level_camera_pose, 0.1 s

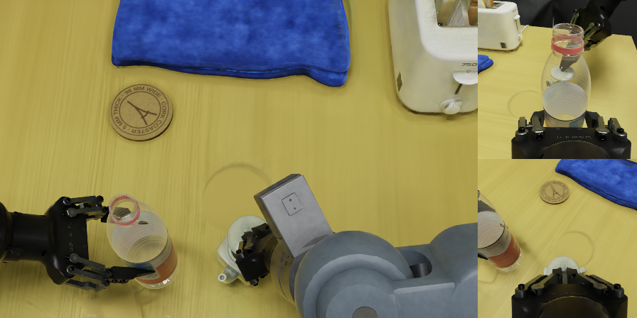R 14 804 253, -26 86 43, 86 0 52, 8. L -110 799 236, 78 61 11, 15 -1 -99, 60. Camera 932, 0 92 40, 100 0 0
R504701313474586543586500552008 L472700309578561511515499401060

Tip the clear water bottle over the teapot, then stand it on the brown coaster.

R508699316475586544587500549000 L472697311579561512520493402049
